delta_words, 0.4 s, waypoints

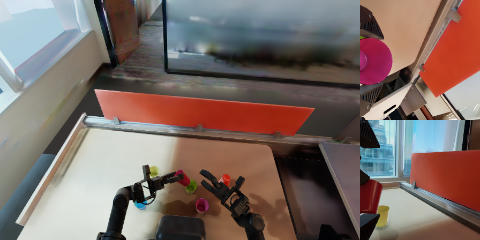R 132 971 462, -71 17 69, 17 98 -7, 106. L 24 1016 483, 84 26 47, 49 -75 -45, 76. Camera 1241, 2 75 67, 100 -3 0

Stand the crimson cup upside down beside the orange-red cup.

R left 19 up 5 away 5 tipnear 1 cw 1 tipleft 8 open 1 L left 9 up 24 away 28 tipnear 16 ccw 14 tipright 20 close 14
